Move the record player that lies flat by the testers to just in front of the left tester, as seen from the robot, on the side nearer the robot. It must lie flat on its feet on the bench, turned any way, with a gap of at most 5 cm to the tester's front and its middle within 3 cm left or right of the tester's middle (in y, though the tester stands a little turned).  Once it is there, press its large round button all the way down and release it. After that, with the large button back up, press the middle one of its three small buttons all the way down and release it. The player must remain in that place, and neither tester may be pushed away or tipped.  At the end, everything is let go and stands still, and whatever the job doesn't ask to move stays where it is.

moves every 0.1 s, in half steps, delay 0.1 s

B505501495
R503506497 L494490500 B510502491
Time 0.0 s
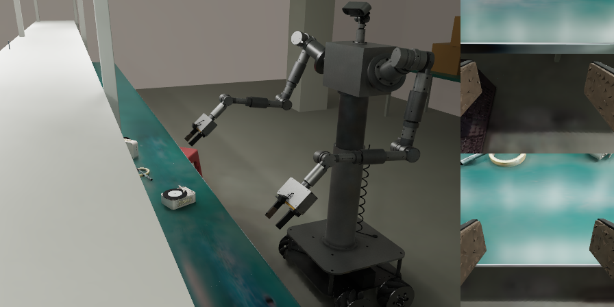C520 R446681790431567474465500594078e581642847 L541693598432568473464502593078e679644647 E500541

R503506497 L494490500 B514503489
L496494499 B517504486
L498496499 B518505486
B518505485
B518505485
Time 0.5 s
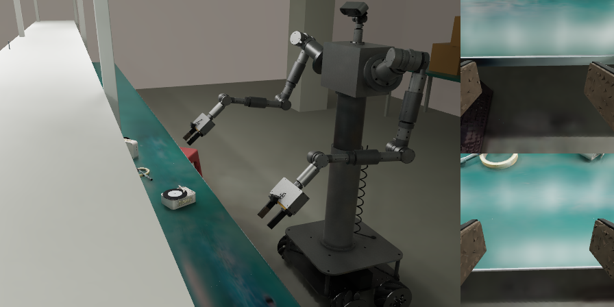C520 R443681794430567476468500595078e580642847 L533693598432568475467502594078e672644644 E500541

B518505485
B518505485
B518505485
B518505485
B518505485
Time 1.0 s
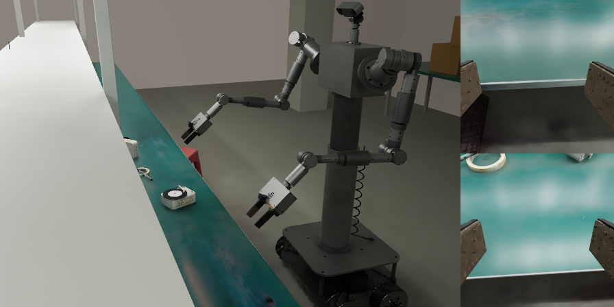C520 R439681798429567478471500596078e578642847 L522693600431568477470502596078e663644640 E500541

B518505486
B518505486
B518505486
B518505485
B518505485
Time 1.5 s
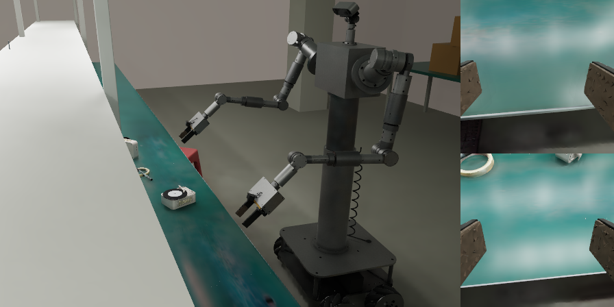C520 R436681802429567481474500597078e576642846 L511693601430568479474502596078e654644637 E500541

B517505485
B517505485
B517505485
B518505486
B518505486
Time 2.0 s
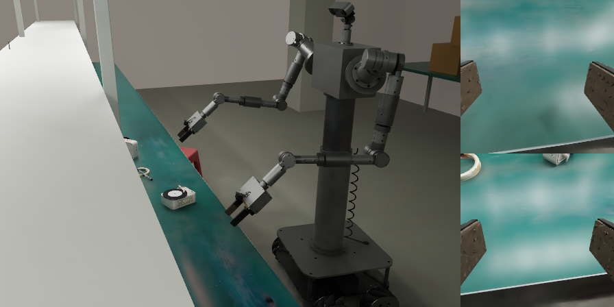C520 R432681808428567484478500598078e574642845 L500693604429568482478502597078e643644633 E500541

B518505486
B518505485
B518504485
B518504485
B518505485
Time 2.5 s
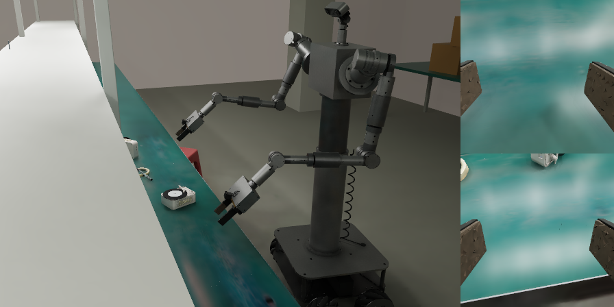C520 R429681812427567486482500598078e572642845 L490693606429568485481502598078e635644631 E500541

B518505485
B517505485
B517505486
B517505486
B518505486
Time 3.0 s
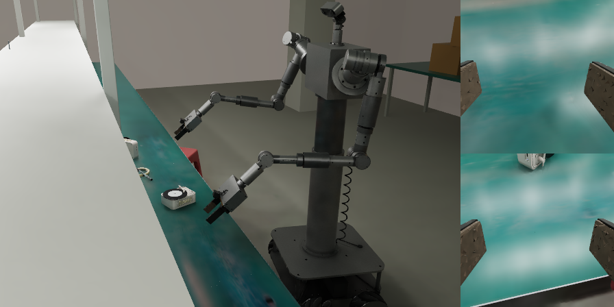C520 R426681817427567489485500599078e570642845 L480693608428568487484502599078e625644628 E500541

B518505485
B518505485
B518505485
B518505485
B518505486
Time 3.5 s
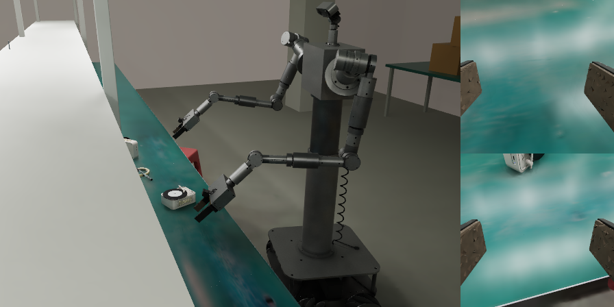C520 R423681822427567491489500599078e568642845 L469693612428568490488502599078e615644626 E500541

B517505486
B517505486
B517505485
B518505485
B518504485
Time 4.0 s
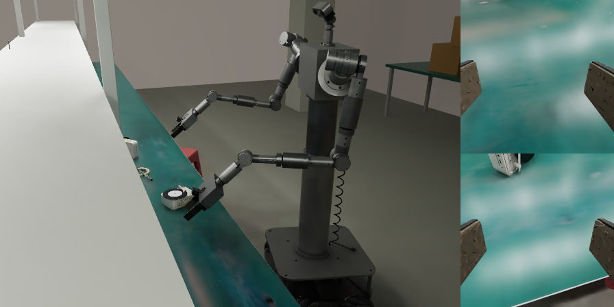C520 R421681826426567494492500600078e566642844 L459693615427568492491502600078e606644624 E500541

B518504485
B518504485
B513503490
B508501494
hold
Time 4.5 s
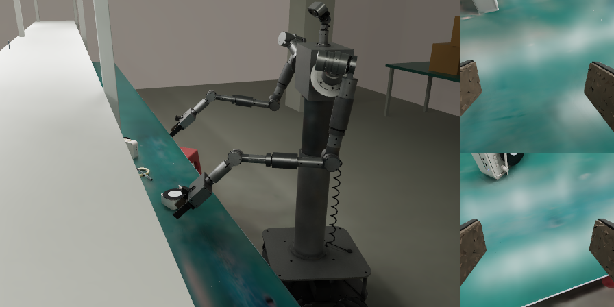C520 R418681831426567496495500600078e565642844 L450693618427568495495502600078e597644623 E500541

hold
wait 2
L500500502e500500498
L502504508500506498500e498498494
L505508514500514496500e499498486
L505510518500518496500e499496480
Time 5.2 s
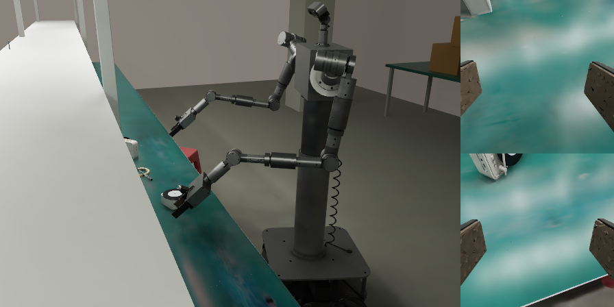C520 R418681831426567497496500600078e564642844 L449694620428569498499502600078e596644622 E500541

L509512525500522496500e498494474
L512512531500528494500e498492468
L514510535502532494500e496490466
L516506541504534496500e498490462
L519504545504534498500e498488460
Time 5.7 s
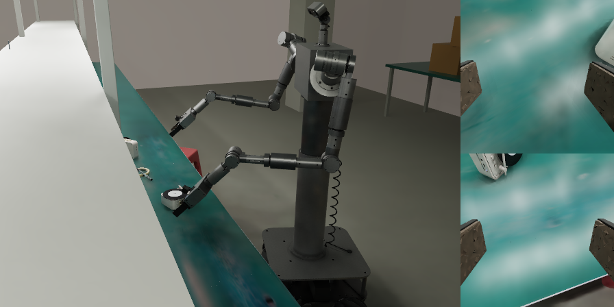C520 R418681831426567497496500600078e564642844 L452696629432572517525501597078e595642614 E500541

L523500545504536500500e500486460
L526494544504538502500e500486460
L526488544506536504500e500484462
L526486542506532506500e500484464
L524484537506530506500e500484466
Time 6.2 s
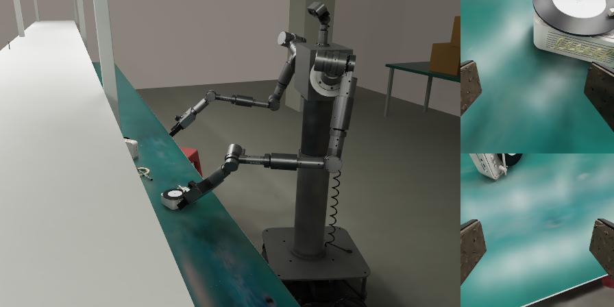C520 R418681831426567497496500600078e564642844 L458695641441569542557499582078e594639604 E500541

L524482533506528506500e498486468
L520480529506522508500e500486472
L517484523506518506500e501488478
L513488515504514504500e499492486
L508492508502508502500e500496492
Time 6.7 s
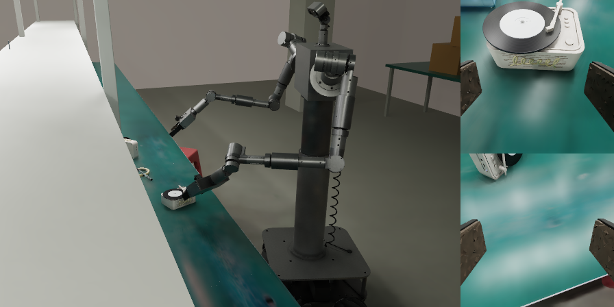C520 R418681831426567497496500600078e564642844 L463690649447562558574500568078e594635597 E500541

L504498502e500498496
hold
hold
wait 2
L496510504
L490520507
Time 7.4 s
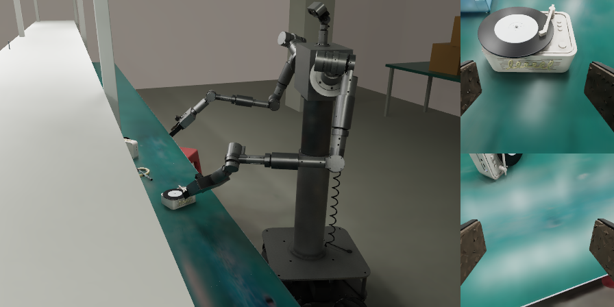C520 R418681831426567497496500600078e564642844 L464690650449562559575499566078e593635596 E500541

L489524509
L487522509
L487522509
L487522509
L487522509
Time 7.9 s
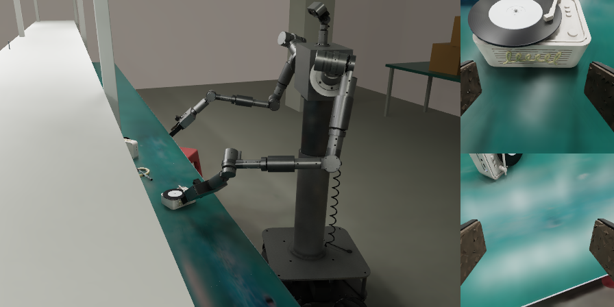C520 R418681831426567497496500600078e564642844 L461696651449562559575500566078e590636598 E500541

L492516508
L493516510
L491520512
L489522511
L491516510
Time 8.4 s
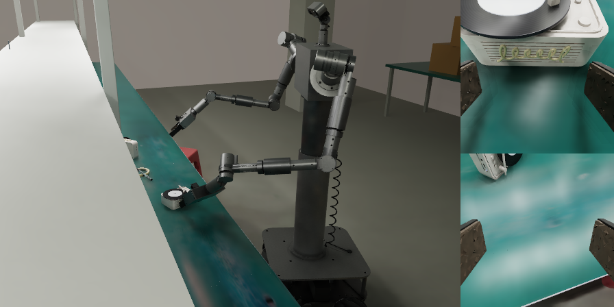C520 R418681831426567497496500600078e564642844 L459702654449562559575500566078e587637601 E500541

L491508512
L489506513
L485502517
L483500521500498500500
L483498523500496500500
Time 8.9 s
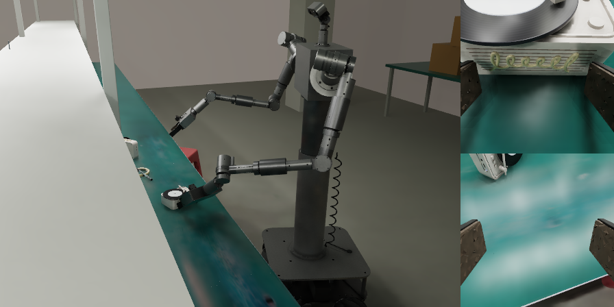C520 R418681831426567497496500600078e564642844 L456704657449562559575500566078e584637603 E500541

L483500523500496500500
L487500519
L485498519
L483498521
L481498521
